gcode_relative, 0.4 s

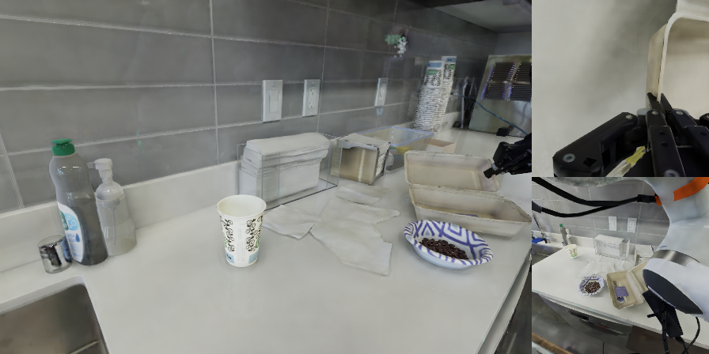R 400 -471 84, 61 6 -79, 54 70 47, 5. Camera 230 488 345, 72 -59 -36, -63 -78 2

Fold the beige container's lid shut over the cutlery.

G91 G1 X-4.1 Y6.3 Z13.3 A-8.1 B-5.4 C0.0 S0.2
